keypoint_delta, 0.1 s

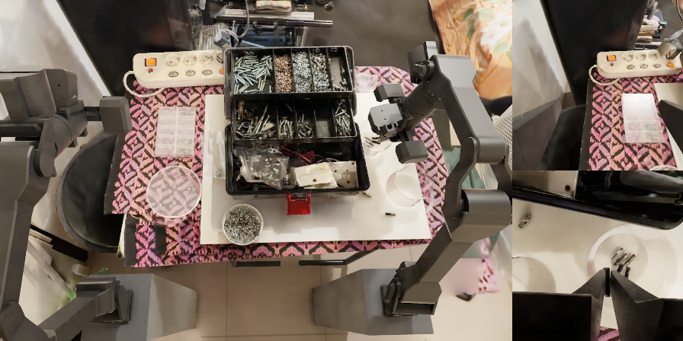R 308 772 383, -19 98 -5, -19 1 98, 4. L -301 591 363, 0 64 77, 100 0 0, 86. Camera 848, 1 93 36, 100 -1 0

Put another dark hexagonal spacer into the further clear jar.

R496523525502501505503501496 L500500500500500500500500500
